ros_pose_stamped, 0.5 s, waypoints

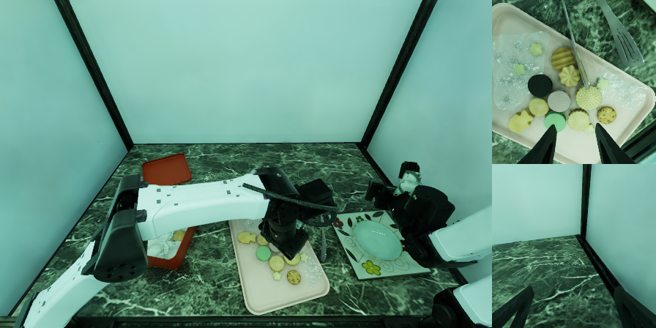R 352 -434 123, 96 -24 -15, -24 -97 -2, 94. L 181 -94 77, 16 -16 -97, -72 -70 0, 49. Camera -87 1 580, 76 1 -65, 0 -100 -1
right_pose: {position: {x: 0.3524, y: -0.4338, z: 0.1231}, orientation: {x: 0.752, y: -0.098, z: 0.648, w: 0.074}}
right_gripper: {position: 0.0944}
left_pose: {position: {x: 0.1813, y: -0.0939, z: 0.0768}, orientation: {x: 0.915, y: -0.386, z: 0.105, w: 0.042}}
left_gripper: {position: 0.0487}

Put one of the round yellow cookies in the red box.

right_pose: {position: {x: 0.3526, y: -0.4337, z: 0.1234}, orientation: {x: 0.751, y: -0.098, z: 0.648, w: 0.074}}
left_pose: {position: {x: 0.1684, y: -0.1156, z: 0.0535}, orientation: {x: 0.935, y: -0.330, z: 0.124, w: 0.039}}
left_gripper: {position: 0.0477}
